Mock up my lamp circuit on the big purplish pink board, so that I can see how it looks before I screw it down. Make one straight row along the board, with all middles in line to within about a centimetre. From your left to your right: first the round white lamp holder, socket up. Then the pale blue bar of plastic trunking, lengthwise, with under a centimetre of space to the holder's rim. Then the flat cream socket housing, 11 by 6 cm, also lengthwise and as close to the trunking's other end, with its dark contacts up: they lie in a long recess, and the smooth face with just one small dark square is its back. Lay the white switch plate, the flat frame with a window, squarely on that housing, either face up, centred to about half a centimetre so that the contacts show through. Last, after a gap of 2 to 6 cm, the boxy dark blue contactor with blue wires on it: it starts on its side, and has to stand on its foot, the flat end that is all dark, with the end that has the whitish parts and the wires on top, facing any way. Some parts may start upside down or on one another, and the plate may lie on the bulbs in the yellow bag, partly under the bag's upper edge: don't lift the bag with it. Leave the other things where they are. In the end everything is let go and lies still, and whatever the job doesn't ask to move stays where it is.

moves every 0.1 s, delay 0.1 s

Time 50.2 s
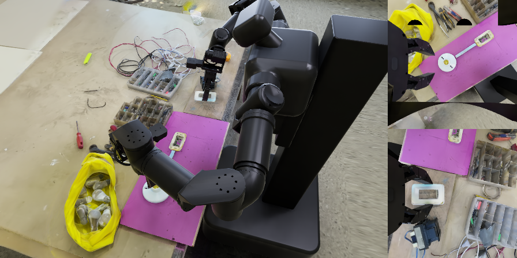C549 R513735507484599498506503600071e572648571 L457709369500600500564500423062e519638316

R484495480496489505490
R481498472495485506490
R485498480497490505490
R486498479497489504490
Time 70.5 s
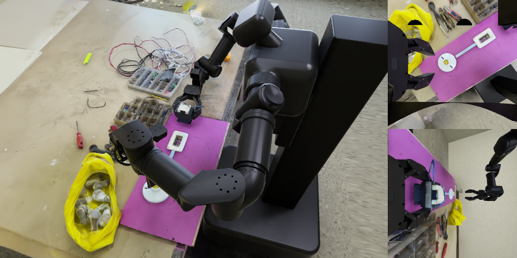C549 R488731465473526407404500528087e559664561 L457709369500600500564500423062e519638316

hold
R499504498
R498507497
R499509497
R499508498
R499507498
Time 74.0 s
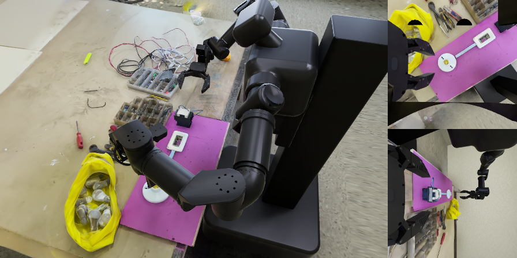C549 R495715491474525407404500527108e577650570 L457709369500600500564500423062e519638316

hold
hold
hold
hold
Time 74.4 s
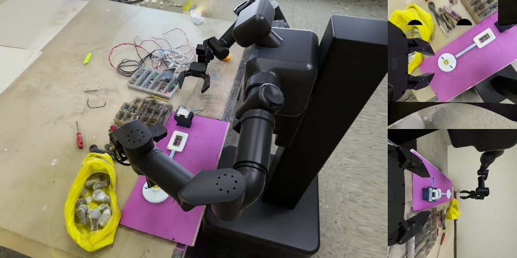C549 R495715491474525407404500527108e577650570 L457709369500600500564500423062e519638316

hold
hold
hold
hold
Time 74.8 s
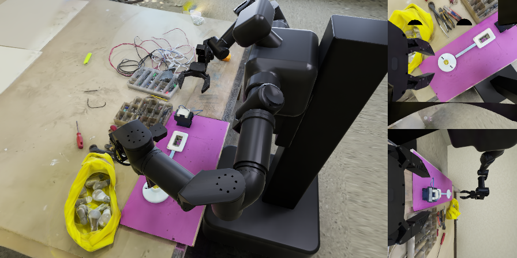C549 R495715491474525407404500527108e577650570 L457709369500600500564500423062e519638316

hold
hold
hold
hold
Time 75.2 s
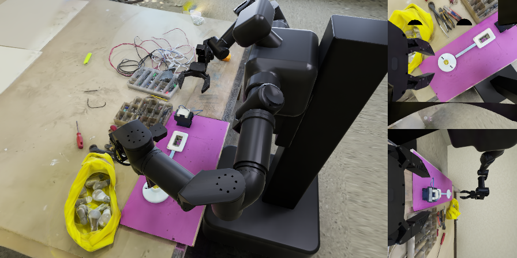C549 R495715491474525407404500527108e577650570 L457709369500600500564500423062e519638316

done
